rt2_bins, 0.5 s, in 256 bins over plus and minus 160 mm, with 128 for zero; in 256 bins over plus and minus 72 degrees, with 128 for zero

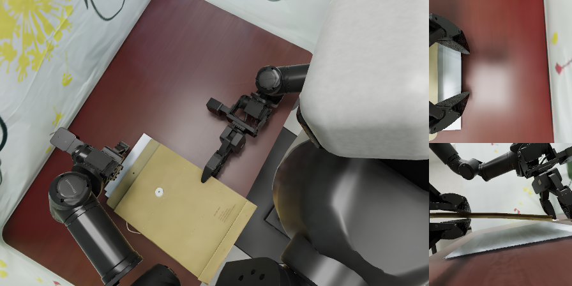R 207 144 82, -1 100 -1, -20 -1 -98, 11. L 464 266 13, 21 0 -98, 4 -100 1, 80. Camera 158 168 920, 10 -14 -98, -81 -59 0

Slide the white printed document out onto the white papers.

0 155 124 163 127 159 128 255 127 128 123 128 128 128 34
